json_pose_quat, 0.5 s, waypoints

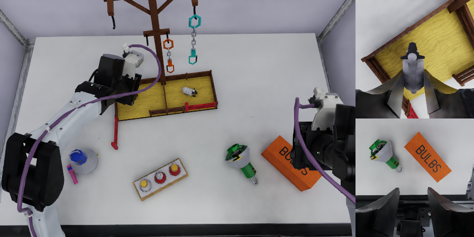R 235 -322 249, 49 1 -87, 1 -100 0, 47. L 492 139 60, 56 -25 -79, -40 -91 1, 30. Camera 68 -35 899, 37 2 -93, 0 -100 -2
{"right": {"position": [0.235, -0.322, 0.249], "rotation": [0.003, -0.967, -0.002, -0.255], "gripper": 0.047}, "left": {"position": [0.492, 0.139, 0.060], "rotation": [0.070, 0.926, -0.195, 0.317], "gripper": 0.030}}

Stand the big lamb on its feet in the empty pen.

{"right": {"position": [0.236, -0.322, 0.249], "rotation": [0.001, -0.967, -0.003, -0.254], "gripper": 0.048}, "left": {"position": [0.491, 0.137, 0.049], "rotation": [0.068, 0.927, -0.199, 0.311], "gripper": 0.000}}
